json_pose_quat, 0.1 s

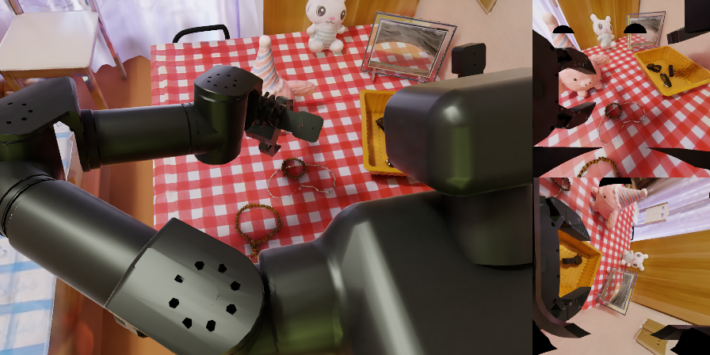R 484 -243 151, 82 10 -56, 14 -99 2, 108. L 469 64 110, 49 -33 -81, -66 47 -59, 72. Camera -88 208 807, 53 -10 -84, -19 -98 1
{"right": {"position": [0.484, -0.243, 0.151], "rotation": [0.024, -0.882, -0.067, -0.466], "gripper": 0.108}, "left": {"position": [0.469, 0.064, 0.110], "rotation": [0.147, -0.438, 0.844, -0.271], "gripper": 0.072}}

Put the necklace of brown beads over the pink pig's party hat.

{"left": {"position": [0.452, 0.076, 0.095], "rotation": [0.107, -0.490, 0.835, -0.229]}}
